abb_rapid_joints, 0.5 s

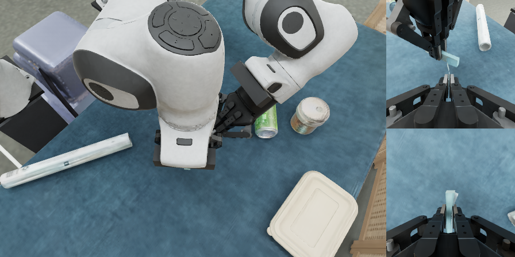R joints 9 19 11 -123 -6 141 31, 534 -53 106, 0 0 -100, -79 -62 0, 9. L joints -10 33 4 -109 -57 110 95, 537 17 94, -28 -74 -62, -94 35 0, 2. Camera 670 -192 599, -30 34 -89, 75 67 0
T_ROB_R: MoveAbsJ [8.9,19.0,11.4,-123.2,-5.8,141.4,31.1], vmax, fine, tool0;
T_ROB_R: g_MoveTo 8.9;
T_ROB_L: MoveAbsJ [-10.3,33.1,3.8,-108.6,-57.1,110.3,95.4], vmax, fine, tool0;
T_ROB_L: g_MoveTo 2.1;

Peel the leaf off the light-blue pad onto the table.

T_ROB_R: MoveAbsJ [8.9,18.9,11.4,-123.3,-5.8,141.4,31.1], vmax, fine, tool0;
T_ROB_R: g_MoveTo 0.0;
T_ROB_L: MoveAbsJ [-8.0,32.9,4.8,-109.2,-56.0,108.8,97.0], vmax, fine, tool0;
T_ROB_L: g_MoveTo 0.0;
